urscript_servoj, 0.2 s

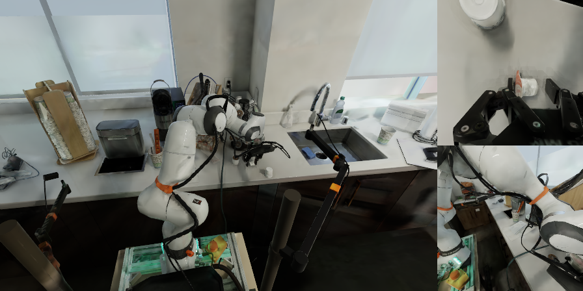R joints -22 32 -23 -104 17 132 -65, 463 -438 17, -2 2 -100, -18 98 3, 56. Camera -516 -86 915, 79 -12 -59, -15 -99 0
servoj([-0.3854, 0.5661, -0.4095, -1.8219, 0.3016, 2.3086, -1.1353])
rq_move(93)

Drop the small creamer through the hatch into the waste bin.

servoj([-0.3780, 0.5660, -0.4128, -1.8371, 0.3057, 2.3503, -1.1195])
rq_move(94)
